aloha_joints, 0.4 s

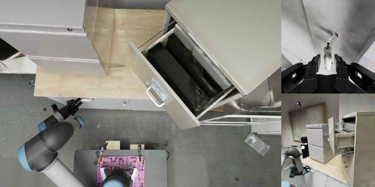R joints -142 -30 108 -186 -154 -40, 506 284 -78, 66 -63 -42, 53 -1 85, 30. Camera 266 -135 1414, 20 0 -98, 1 -100 0
[-2.477, -0.520, 1.888, -3.241, -2.691, -0.698, 0.35]

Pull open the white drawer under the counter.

[-2.490, -0.509, 1.884, -3.271, -2.686, -0.724, 0.35]
